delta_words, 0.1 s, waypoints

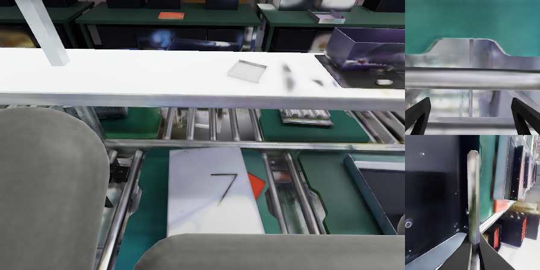R 699 525 206, 83 52 23, 53 -85 -1, 3. L -286 605 324, 29 96 -1, -1 0 -100, 85. Base. Camera 666, 1 71 70, 100 -1 0

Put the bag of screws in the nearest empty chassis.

R right 7 down 47 near 6 tipnear 1 cw 1 tipleft 1 close 3 L left 1 near 1 tipaway 0 open 1 B500500499
